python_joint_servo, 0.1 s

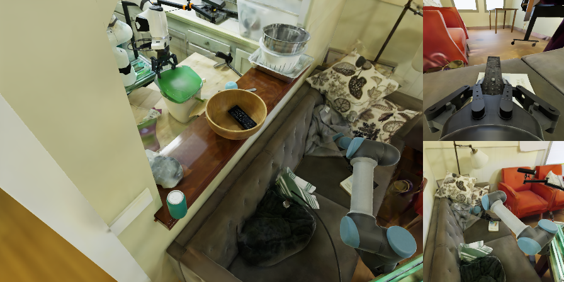R joints -221 -9 53 -88 -134 146, 462 -450 191, -84 -19 -50, -22 98 0, 40. Camera -43 844 1726, 58 -24 -78, -38 -92 0
arm.servo_j([-3.854, -0.164, 0.930, -1.542, -2.340, 2.545])
arm.gripper.move(0.040)

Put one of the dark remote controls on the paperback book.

arm.servo_j([-3.854, -0.131, 0.906, -1.550, -2.341, 2.544])
arm.gripper.move(0.000)
